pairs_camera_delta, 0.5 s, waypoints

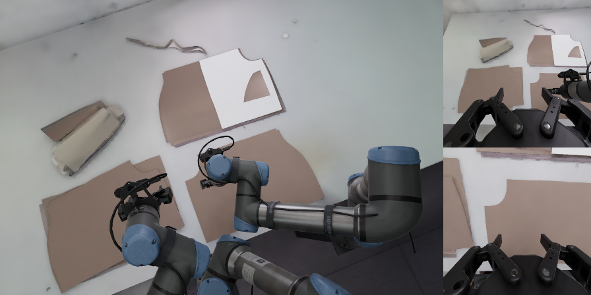R -9 135 1206, 0 25 97, 93 -35 9, 88. L -224 139 898, -20 -21 96, 93 -35 12, 88. Camera 1328, 0 -25 -97

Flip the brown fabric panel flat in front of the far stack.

R: position x=+8 y=-5 z=-4 rotation rx=+0.0 ry=+0.1 rz=+0.3
